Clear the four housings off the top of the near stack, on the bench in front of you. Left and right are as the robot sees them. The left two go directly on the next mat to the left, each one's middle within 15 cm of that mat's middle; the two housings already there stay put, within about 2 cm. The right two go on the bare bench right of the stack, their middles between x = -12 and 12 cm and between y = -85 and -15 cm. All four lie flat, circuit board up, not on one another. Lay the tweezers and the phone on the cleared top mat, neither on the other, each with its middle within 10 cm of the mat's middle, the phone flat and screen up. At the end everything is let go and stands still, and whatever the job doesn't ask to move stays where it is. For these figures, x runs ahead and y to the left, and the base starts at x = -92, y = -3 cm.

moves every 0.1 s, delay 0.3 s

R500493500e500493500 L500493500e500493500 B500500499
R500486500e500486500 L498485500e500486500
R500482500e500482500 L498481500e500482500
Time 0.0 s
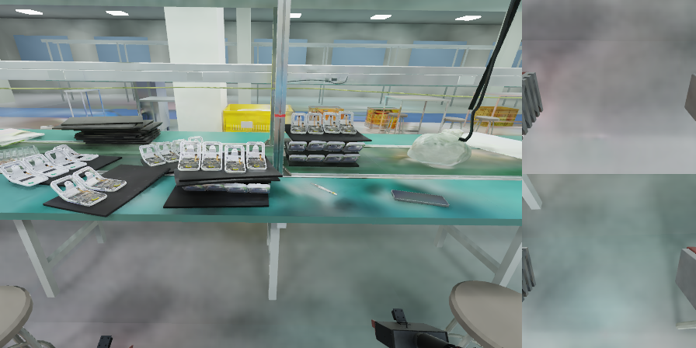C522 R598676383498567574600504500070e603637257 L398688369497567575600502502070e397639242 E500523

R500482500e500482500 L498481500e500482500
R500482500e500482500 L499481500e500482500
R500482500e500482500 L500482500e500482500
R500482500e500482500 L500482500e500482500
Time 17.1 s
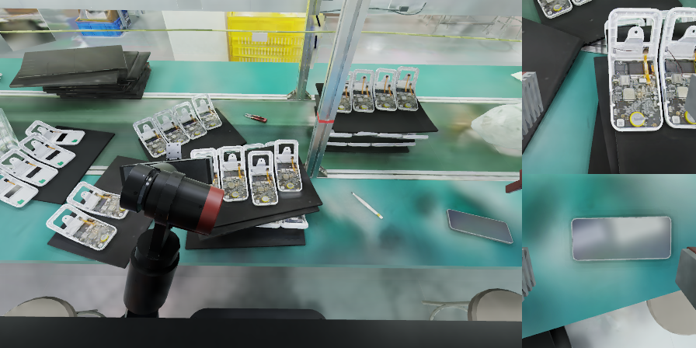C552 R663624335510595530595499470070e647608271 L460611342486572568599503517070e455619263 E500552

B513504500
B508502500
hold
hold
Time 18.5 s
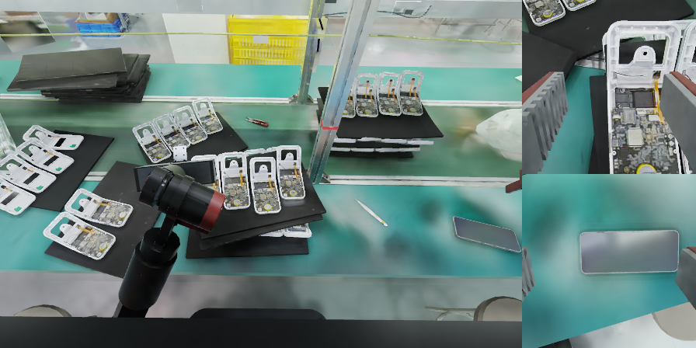C552 R661625331510595530595499469070e644608266 L455624348486571569599503517041e444624259 E500552

L499507506
Le495500504
Le496500504
hold
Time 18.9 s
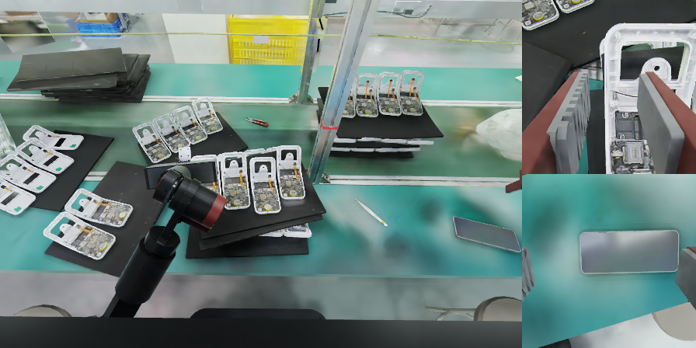C552 R661625331510595530595499469070e644608266 L454632355486570570599504517022e438627260 E500552

hold
hold
L498506507
L497512514
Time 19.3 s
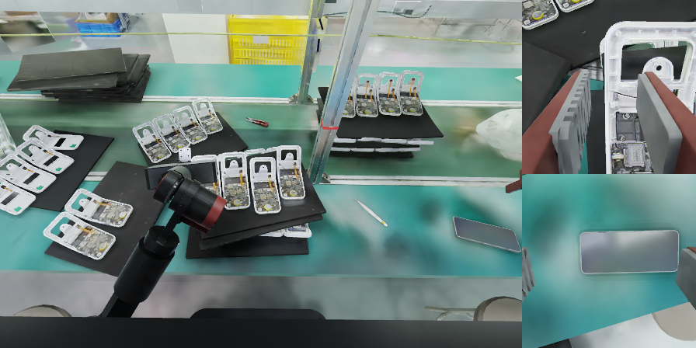C552 R661625331510595530595499469070e644608266 L454632356486570570599503517022e437627260 E500552

L497513514
L497512513
L498507507
hold
hold
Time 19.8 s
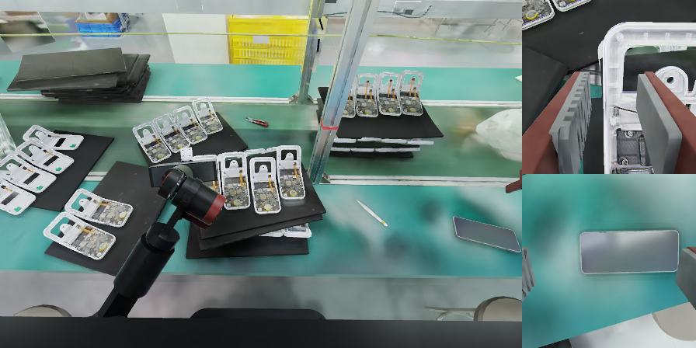C552 R661625331510595530595499469070e644608266 L453637360486570570599503517022e435628261 E500552

hold
L500503505501500501500
L499507511
L498509511
L498509510
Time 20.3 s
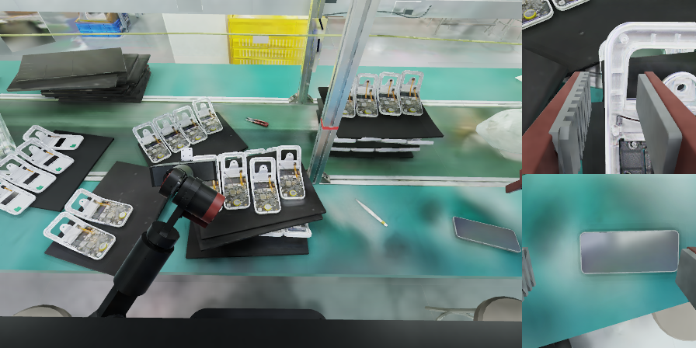C552 R661625331510595530595499469070e644608266 L453639362485570570599504517022e434628262 E500552

L498505505501500500478
L499501501501500500478
L500500500500500500487
L500500500500500500489
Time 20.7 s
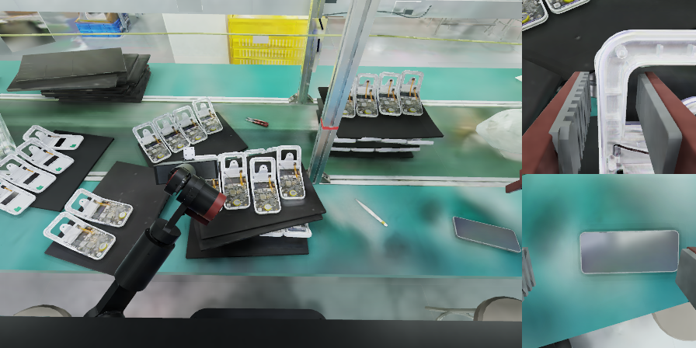C552 R661625331510595530595499469070e644608266 L452642366485569570598504517017e433628263 E500552

L500499500500500500489
L500500500500500500489
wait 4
L499489500
L498478501
L486475507502507499490
L474477511504513498490
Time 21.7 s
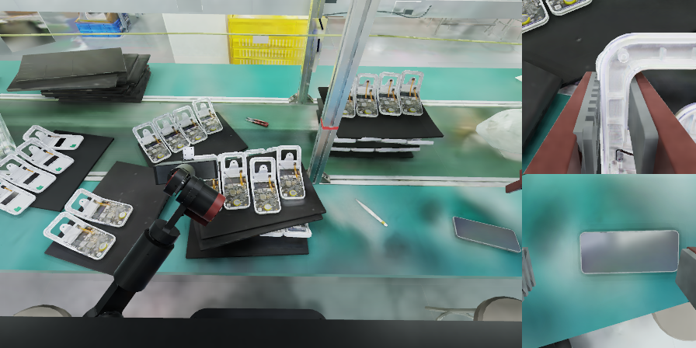C552 R661625331510595530595499469070e644608266 L452641366485569570598504517011e431628263 E500552

L460489517506518496490
L451502521507524495490
L447508521507522496490
L449511520507519497490
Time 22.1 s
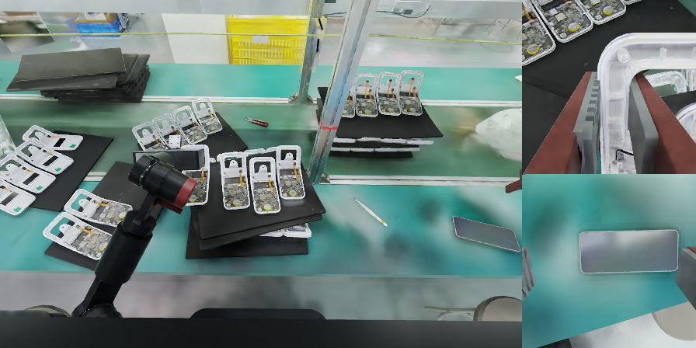C552 R661625331510595530595499469070e644608266 L444633370497566575600501503011e424629265 E500552

L449517520504510498490
L449523520
L460531516
L468537513
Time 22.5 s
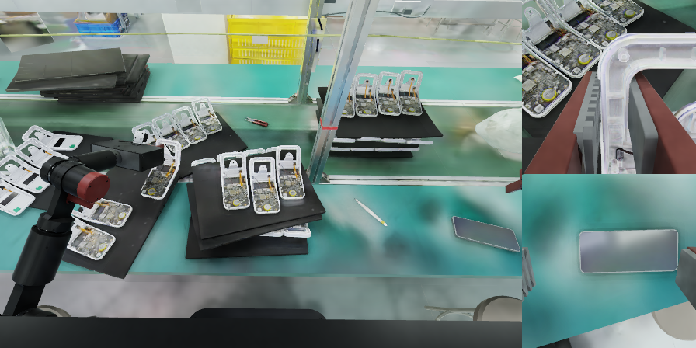C552 R661625331510595530595499469070e644608267 L423636379524558578596496473011e393631263 E500552

L485534506
L497530500
L500522499
L500516500
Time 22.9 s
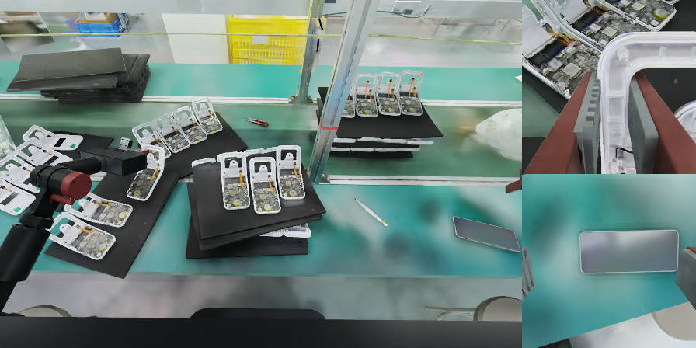C552 R661625331510595530595499469070e644608267 L407652386524558578596496472011e382629260 E500552

L501507500500500501514
L500502500500500501510
L500500500500500500505
hold
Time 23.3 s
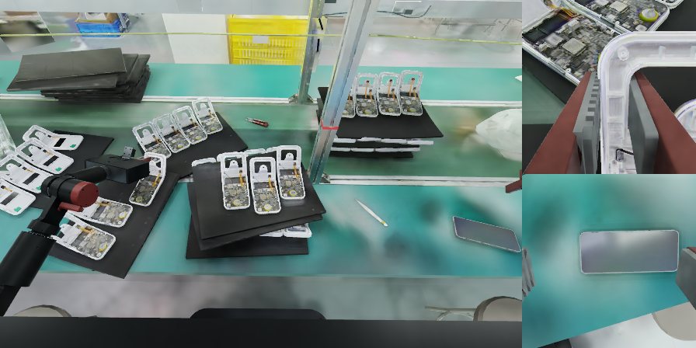C552 R661625331510595530595499469070e644608267 L407659386525557578596496473015e383630258 E500552

hold
hold
hold
hold
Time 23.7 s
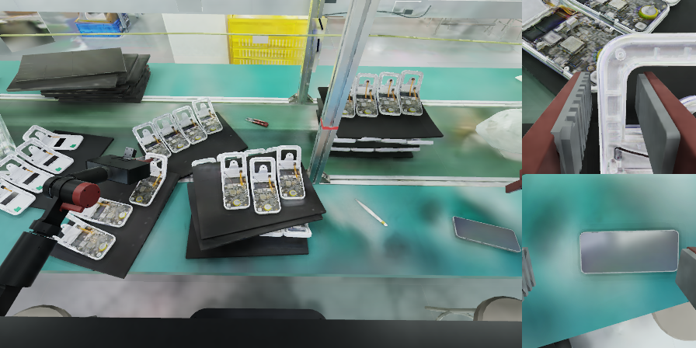C552 R661625331510595530595499469070e644608267 L407659386524558578596496473021e383631257 E500552

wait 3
L498493491
L495486482
L508476479
L523467479
L537465483
L546467487
L553473487499496501500
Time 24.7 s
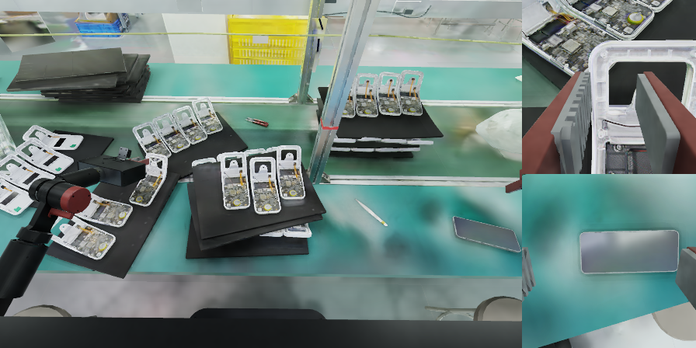C552 R661625331510595530595499469070e644608267 L409651379524558578596496473021e384632255 E500552

L555478487497492502500
L557486486495489502500
L558491485494487503500
L560492485494486503500
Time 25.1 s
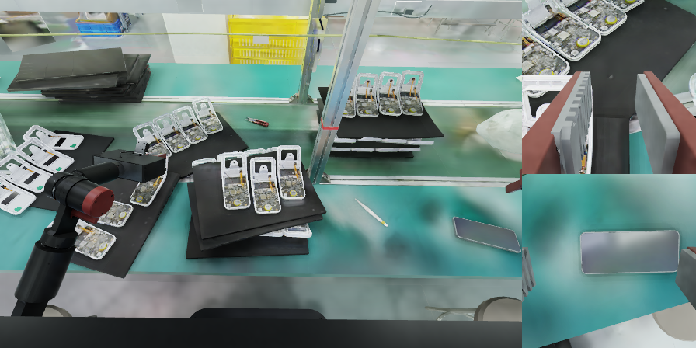C552 R661625331510595530595499469070e644608266 L430638372520559578597497477021e401634257 E500552

L559493486494487503500
L554493487495489503500
L548495488495489502500
L534497491497492502500
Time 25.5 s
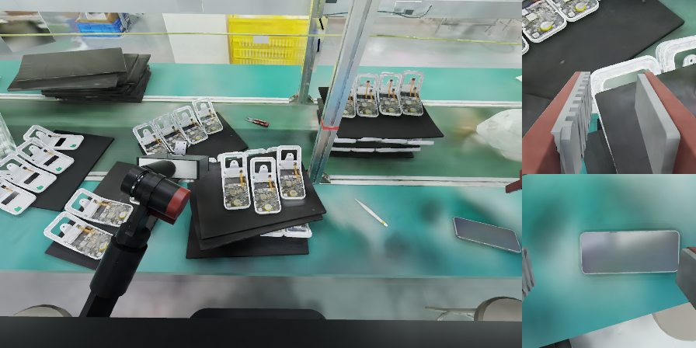C552 R661625331510595530595499469070e644608266 L455635366502567574600501496021e430630260 E500552

L524496495498496501500e510489512
L511498498e499495512
L502498500
hold
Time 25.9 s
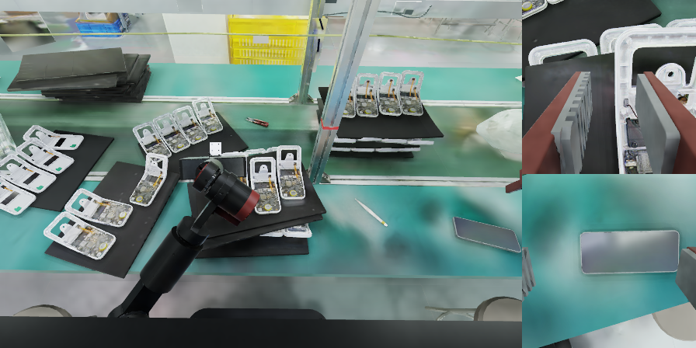C552 R661625331510595530595499469070e644608266 L474633361490571569599504511021e447621263 E500552

hold
hold
L499507506500499500500
L498514513501498500500
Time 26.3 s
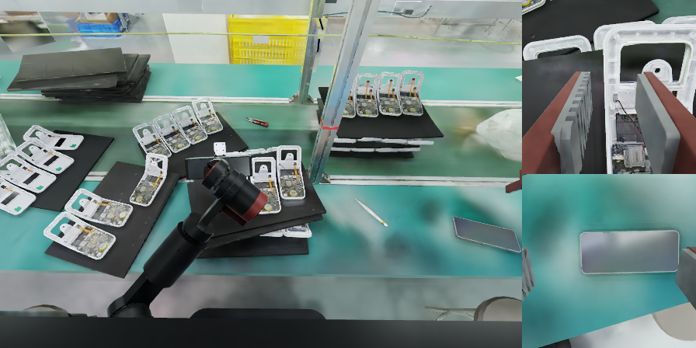C552 R661625331510595530595499469070e644608266 L474633361489572569599504511021e446620265 E500552

L497514514
L497512512e485501513
L499506507e488501512
L498501503
hold
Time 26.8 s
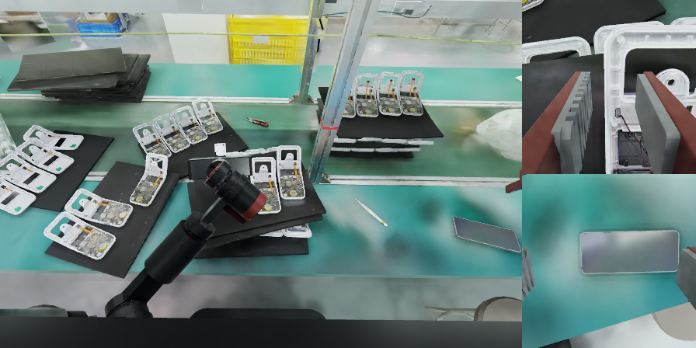C552 R661625331510595530595499469070e644608266 L473638365488571569599504513021e445621266 E500552

hold
hold
L500504504
L500509508
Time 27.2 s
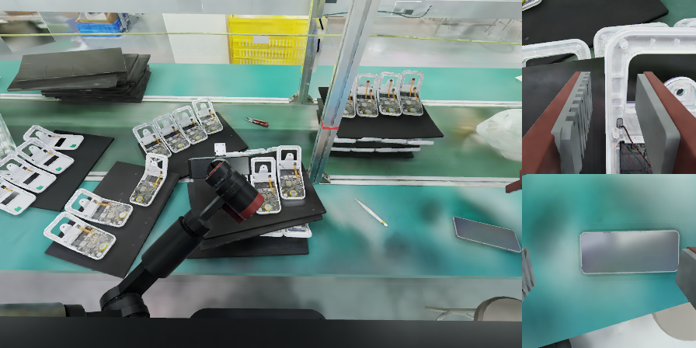C552 R661625331510595530595499469070e644608266 L473639367488571569599504513021e442621269 E500552

L499510510
L499509510e491499510
L499505506500500500478e492499508
L499501501500501500478
L500499500500500500488
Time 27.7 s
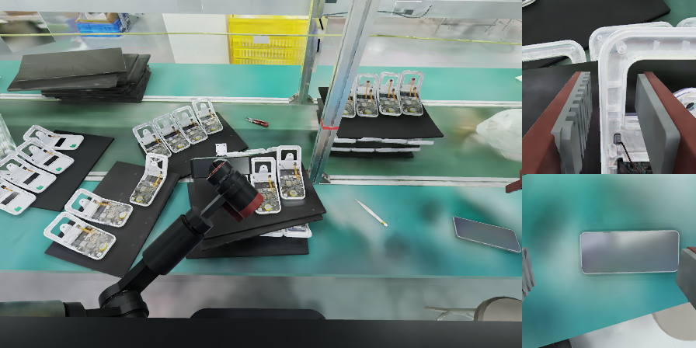C552 R661625331510595530595499469070e644608266 L473643370488571569599504513021e441621270 E500552

L500500500500500500489
L500500500500500500489
hold
hold
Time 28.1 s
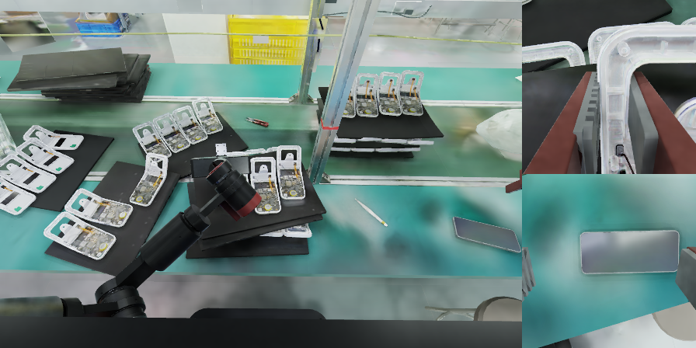C552 R661625331510595530595499469070e644608266 L473644371488571569599504513011e439621272 E500552

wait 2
L499489500
L498478500
L483475504501504499490
L467477508502507498490
L453490511502509498490
L446499513503512497490
L443503514503512497490
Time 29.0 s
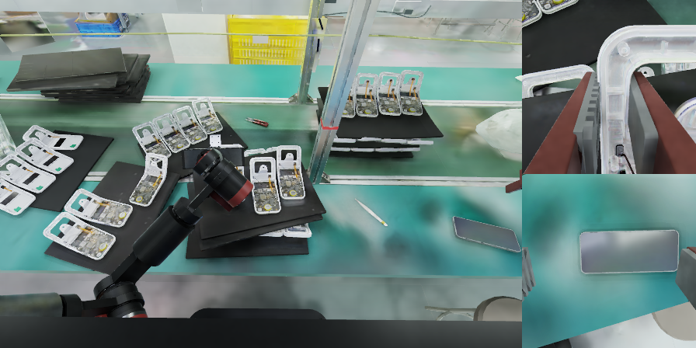C552 R661625331510595530595499469070e644608266 L468635372492570571600503508011e436621274 E500552

L441504514503511498490
L444504513503512498490
L443503513504512498490
L443506513503510498490
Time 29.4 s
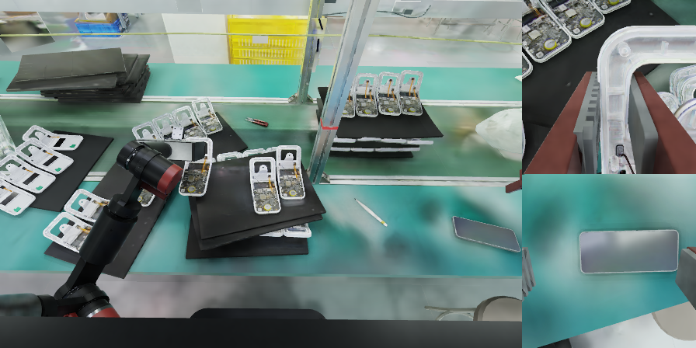C552 R661625331510595530595499469070e644608266 L442634379509567574599499489011e412627273 E500552

L443508513502508498490
L443511513501504499490
L444514512
L445516512
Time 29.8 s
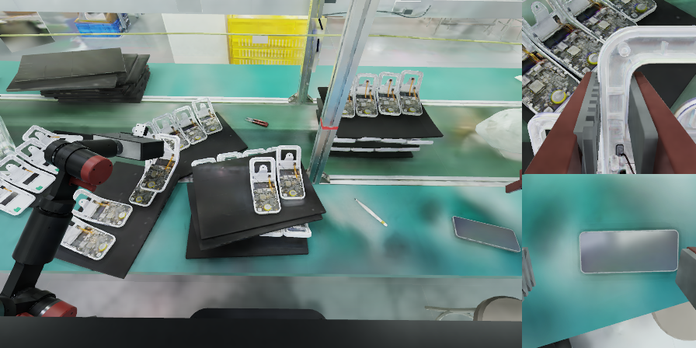C552 R661625331510595530595499469070e644608267 L421636384522563574597497474011e390627271 E500552

L445517513
L454525511
L465532508
L482532503
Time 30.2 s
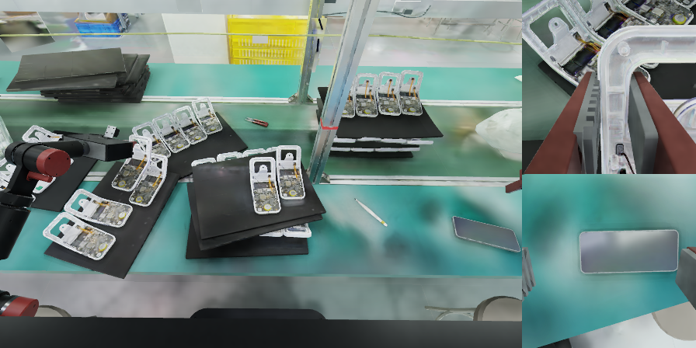C552 R661625331510595530595499469070e644608267 L397643390524563574596496472011e374622269 E500552

L495528501
L500522500
L500517500
L500508500500500499514
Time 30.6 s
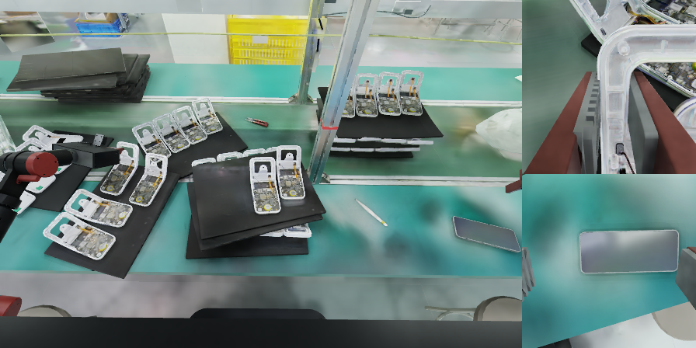C552 R661625331510595530595499469070e643608267 L384655393523563574596497472011e369620267 E500552

L501501500500500500510
L500500500500500500505
hold
hold
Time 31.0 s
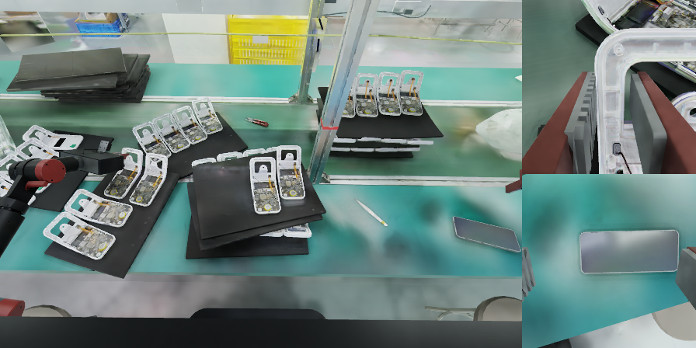C552 R661625331510595530595499469070e643608267 L384661393524563574596496472019e370621267 E500552

hold
hold
hold
hold
